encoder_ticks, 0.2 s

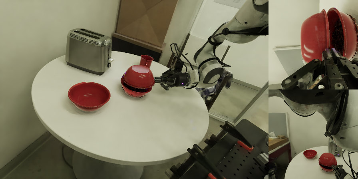R joints -31 65 -9 -92 82 85 113, 563 -121 89, 44 89 -11, -8 -8 -99, 6. Camera 170 419 433, 58 -60 -55, -59 -78 23
1695,2792,1943,1000,2983,3013,3335,6

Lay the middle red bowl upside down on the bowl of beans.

1690,2833,1947,1050,2979,3007,3324,0
